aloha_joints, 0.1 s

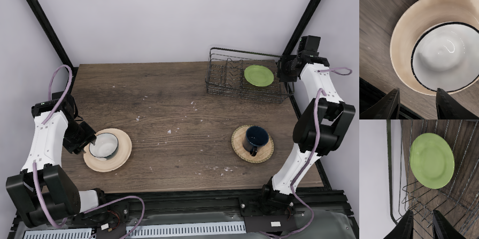R joints -16 109 97 -37 -11 79, 502 -423 203, 68 -1 -74, -74 3 -68, 17. L joints 15 75 62 -76 4 -31, 206 344 135, 4 -6 -100, 71 -70 7, 34. Camera -152 34 860, 54 -3 -84, -5 -100 1
[0.256, 1.316, 1.086, -1.321, 0.074, -0.539, 0.38, -0.287, 1.898, 1.699, -0.650, -0.184, 1.379, 0.20]

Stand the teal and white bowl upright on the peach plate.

done
